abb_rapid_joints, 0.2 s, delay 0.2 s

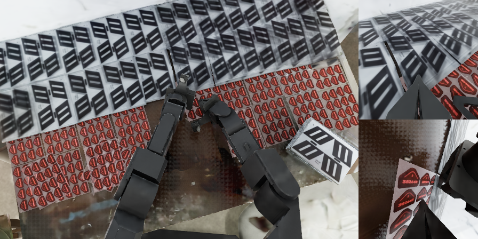R joints -55 6 70 -33 44 17 -17, 648 -8 11, 55 55 -63, 44 46 77, 0. L joints 49 6 -21 23 13 0 -17, 699 55 18, 79 -20 -58, -24 -97 0, 0. Camera 178 34 1373, 28 2 -96, 8 -100 0
T_ROB_R: MoveAbsJ [-55.4,5.7,70.4,-33.5,43.8,17.3,-17.0], vmax, fine, tool0;
T_ROB_R: g_MoveTo 0.0;
T_ROB_L: MoveAbsJ [49.4,6.2,-21.0,23.3,12.6,0.5,-17.4], vmax, fine, tool0;
T_ROB_L: g_MoveTo 0.0;

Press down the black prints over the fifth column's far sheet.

T_ROB_R: MoveAbsJ [-55.0,5.8,70.5,-33.8,43.7,17.8,-16.7], vmax, fine, tool0;
T_ROB_L: MoveAbsJ [49.6,6.1,-20.9,22.9,12.9,0.3,-18.0], vmax, fine, tool0;
